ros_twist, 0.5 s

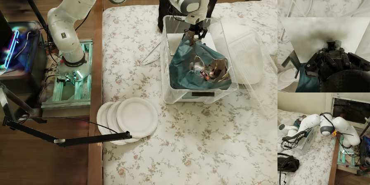R 737 86 171, 7 -23 -97, 100 -4 8, 53. Camera 310 -715 1068, 4 46 -89, 100 -8 1

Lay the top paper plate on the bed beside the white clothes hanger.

twist: {linear: {x: -0.055, y: -0.003, z: 0.183}, angular: {x: -0.12, y: 0.28, z: 0.25}}
gripper: {position: 0.050}
